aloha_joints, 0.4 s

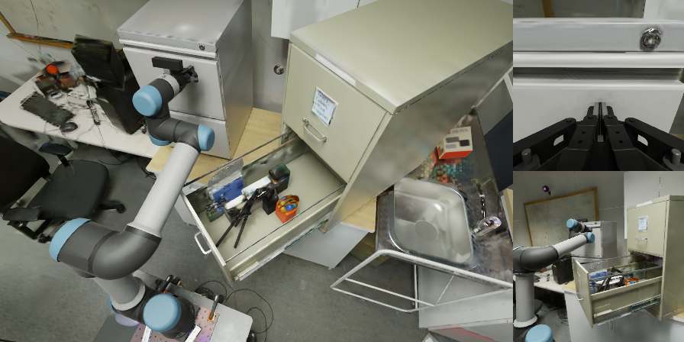R joints -179 -80 70 -155 -85 -1, 724 169 591, 96 10 -26, 11 -99 1, 1. Camera 20 -354 1150, 53 20 -82, 35 -94 0
[-3.124, -1.392, 1.227, -2.714, -1.486, -0.026, 0.01]

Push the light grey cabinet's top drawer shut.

[-3.121, -1.372, 1.207, -2.709, -1.487, -0.024, 0.00]
